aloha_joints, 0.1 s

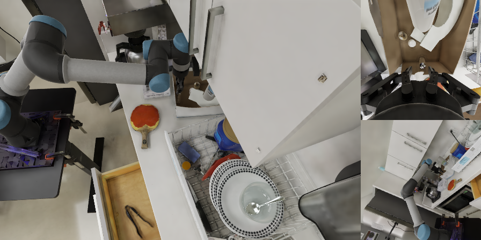R joints -179 -43 56 -99 -90 1, 773 154 140, -7 0 -100, 1 -100 0, 48. Camera 730 -513 1076, 4 45 -89, 100 -7 0
[-3.116, -0.746, 0.977, -1.732, -1.569, 0.020, 0.56]

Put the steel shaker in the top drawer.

[-3.127, -0.694, 0.896, -1.653, -1.569, 0.017, 0.56]
